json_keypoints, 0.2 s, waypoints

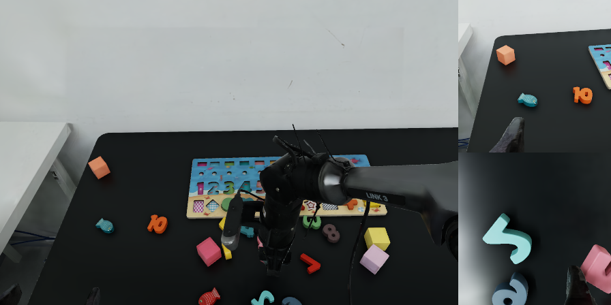R 304 -20 59, -3 3 -100, 98 -20 -4, 37. L 184 285 212, 94 -7 -33, -8 -100 -4, 100. Camera 26 40 642, 68 2 -73, -3 -100 -5
{"right": {"points": [307.7, -24.3, 178.5, 276.1, -14.8, 59.7, 331.8, -26.0, 57.6]}, "left": {"points": [70.7, 293.1, 251.4, 178.7, 225.2, 209.3, 188.7, 345.1, 214.1]}}

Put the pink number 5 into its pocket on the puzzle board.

{"right": {"points": [314.6, -26.3, 186.2, 303.6, -18.8, 66.5, 321.9, -26.9, 66.0]}}
